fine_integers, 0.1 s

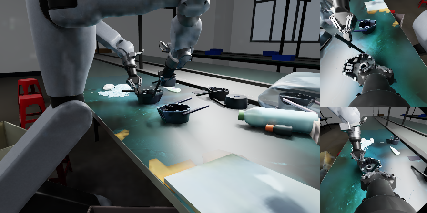R 484 119 110, 8 73 -67, 99 -10 1, 0. L 387 192 39, 2 -53 -85, -99 9 -9, 7. Camera -115 -945 343, 47 84 -28, 87 -49 0
48390,11942,11027,-18307,-16543,-8149,0,38668,19231,3911,18055,-20354,6109,684

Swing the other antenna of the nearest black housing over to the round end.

43163,12679,12258,-18079,-16579,-8109,0,38669,19233,3910,18021,-20368,6088,0
